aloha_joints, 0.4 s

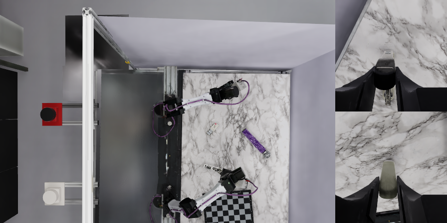R joints 33 116 103 -66 12 45, 351 -92 121, 26 -7 -96, -23 -97 1, 28. L joints 15 88 65 -28 -11 -12, 362 434 138, 53 35 -78, 52 -85 -3, 28. Camera 52 286 1995, -3 0 -100, 100 1 -3
[0.270, 1.543, 1.137, -0.495, -0.187, -0.209, 0.33, 0.569, 2.023, 1.794, -1.146, 0.213, 0.781, 0.33]

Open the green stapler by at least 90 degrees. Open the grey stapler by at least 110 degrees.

[0.274, 1.868, 1.572, -0.890, -0.116, -0.288, 0.18, 0.485, 2.256, 2.115, -1.408, 0.031, 0.689, 0.19]
